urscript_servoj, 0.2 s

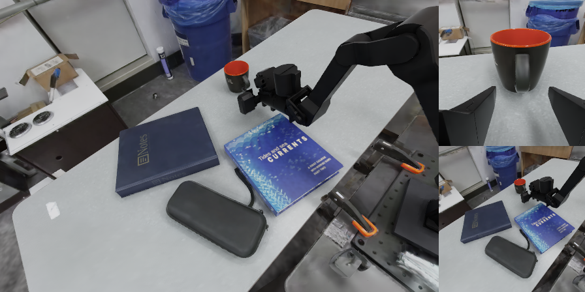R joints -15 137 61 61 6 3, 540 -163 55, 90 -35 -26, -36 -93 -2, 54. Camera 228 323 516, 45 -40 -80, -79 -60 -14
servoj([-0.2625, 2.3900, 1.0708, 1.0601, 0.1015, 0.0493])
rq_move(96)

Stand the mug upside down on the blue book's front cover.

servoj([-0.2651, 2.4063, 1.0913, 1.0542, 0.1047, 0.0306])
rq_move(91)
